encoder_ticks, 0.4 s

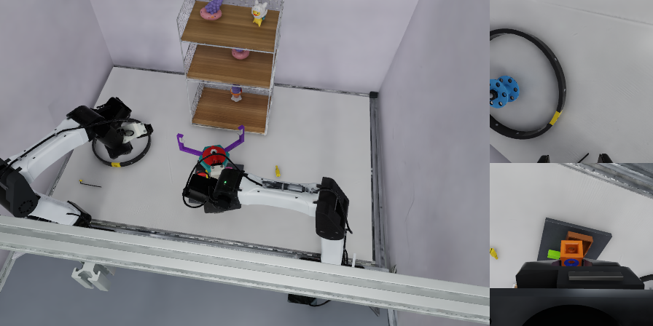R joints 83 101 91 -67 24 61, 118 -39 181, 43 15 -89, -32 95 1, 22. L joints -27 73 68 -66 -6 29, 251 294 185, 34 -2 -94, -79 -55 -27, 30. Camera -390 -180 1202, 53 7 -84, 15 -99 1
2987,3196,3086,1289,2326,2748,22,1738,2880,2816,1300,1979,2383,30

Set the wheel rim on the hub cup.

3019,3330,3263,1121,2370,2933,0,1938,2962,2934,1176,2028,2592,30
